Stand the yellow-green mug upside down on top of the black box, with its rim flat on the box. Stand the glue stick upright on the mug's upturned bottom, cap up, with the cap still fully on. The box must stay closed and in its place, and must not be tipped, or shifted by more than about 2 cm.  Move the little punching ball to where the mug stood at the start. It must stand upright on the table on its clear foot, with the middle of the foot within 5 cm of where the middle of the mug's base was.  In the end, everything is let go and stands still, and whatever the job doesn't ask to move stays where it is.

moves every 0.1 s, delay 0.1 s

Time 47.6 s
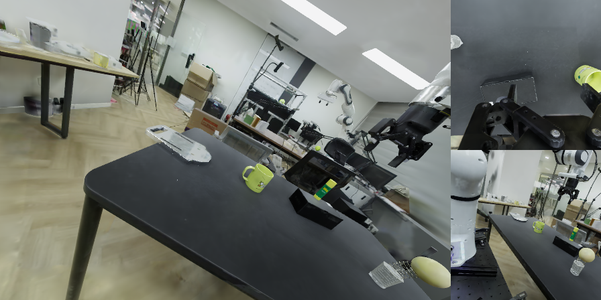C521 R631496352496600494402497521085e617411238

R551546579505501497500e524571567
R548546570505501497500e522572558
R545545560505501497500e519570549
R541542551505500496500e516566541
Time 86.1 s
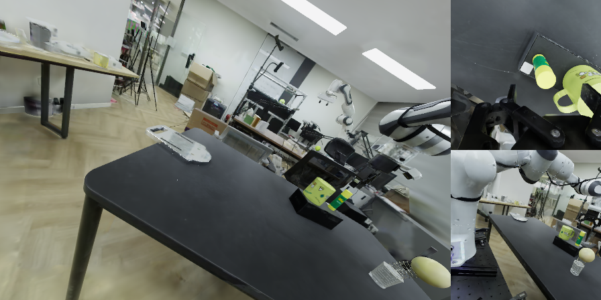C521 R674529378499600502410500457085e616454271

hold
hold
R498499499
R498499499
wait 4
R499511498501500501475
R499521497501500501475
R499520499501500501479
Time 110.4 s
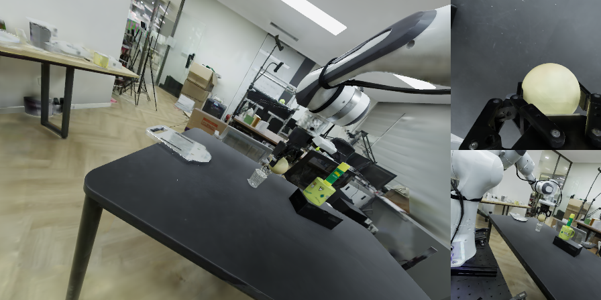C521 R580546375499600499410499456066e571449259

R500503503
R501501503
hold
hold
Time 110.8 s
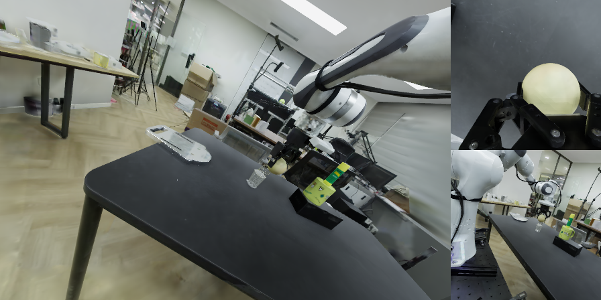C521 R580547376500600500410500456066e571450260

hold
hold
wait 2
R500499498500500500519
R500499498500500500519
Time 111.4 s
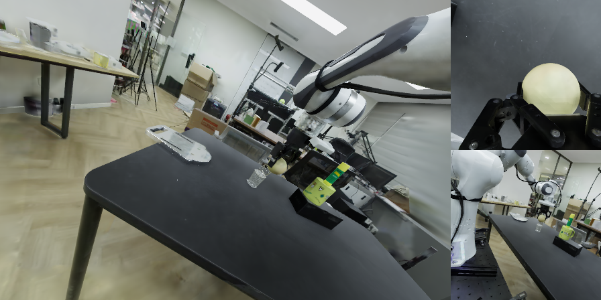C521 R580547376500600500410500457066e571450260

R500498498500500500519
R500498498500500500511
R500487498
R500476498
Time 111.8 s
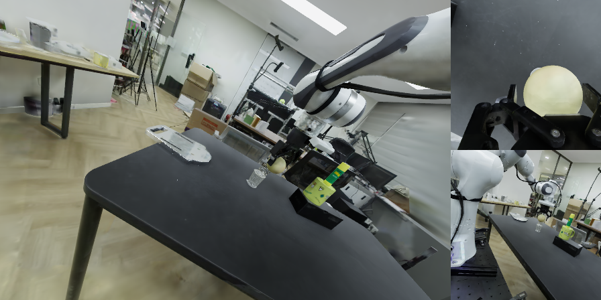C521 R580547376500600500410500457085e571450260

R500458497
R501442494
R502434481
R504432469496500500500
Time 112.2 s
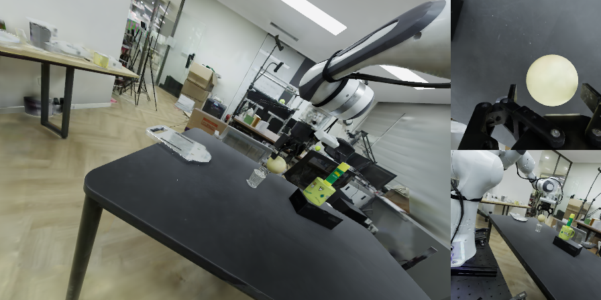C521 R580538378500600503410501456085e571447259

R504442459496500500500
R505453453496500500500
R505466452495500500500
R504474454495500500500
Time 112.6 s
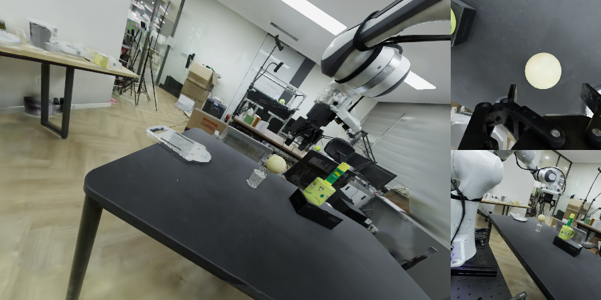C521 R581521374500600504410502457085e571437253

R504484463495500500500
R504491471496500500500
R504495477496500500500
R504496482497499499500
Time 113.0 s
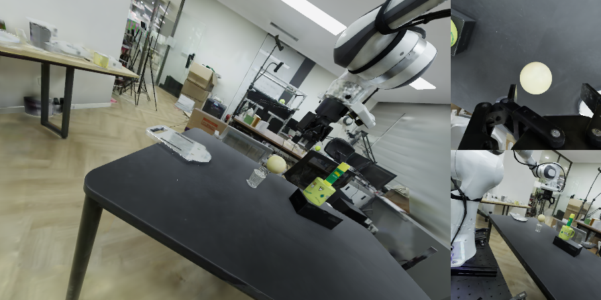C521 R581517368499600503410500457085e570431248

R504496484497499499500
R503494485
R502494487
R501495490
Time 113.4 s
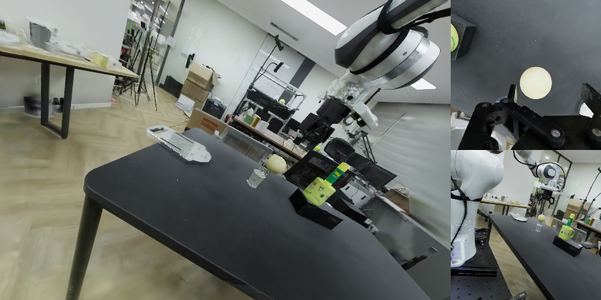C521 R582517366500600501410501457085e570430247

R500497494
R500499497
R501500500
hold
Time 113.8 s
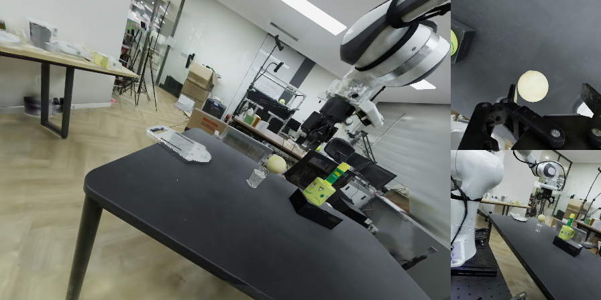C521 R582516363500600500410500457085e570428245

R500501502
R500501502
R500501502
R500501502
R500501502
R500501502
R500501502
R500501502
R500501502
R500501502
R500501502
R500501502
R500501502
R500500502
R500500502
R501499502
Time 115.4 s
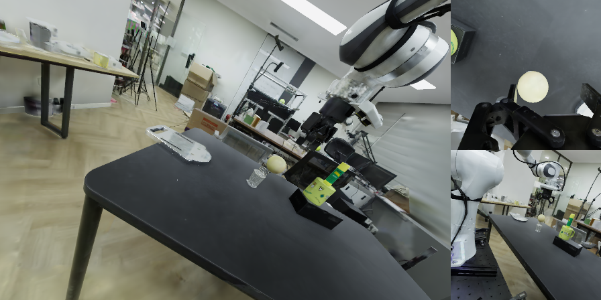C521 R582516363500600500410500456085e570428245

hold
hold
hold
hold
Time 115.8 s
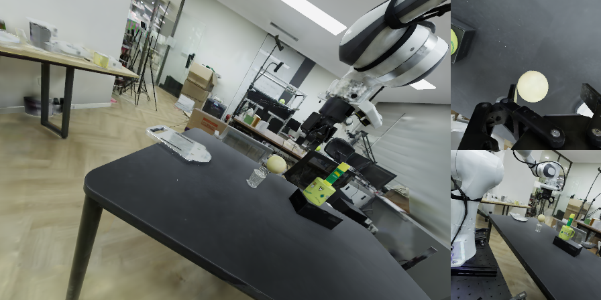C521 R582516363500600500410500456085e570429245

done
